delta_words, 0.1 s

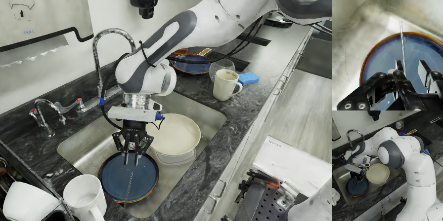R -87 575 424, -6 80 -60, -99 1 12, 29. Camera 542, 3 64 77, 100 -5 0

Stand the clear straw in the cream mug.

R left 8 down 26 away 9 tipaway 1 ccw 3 tipleft 1 open 1
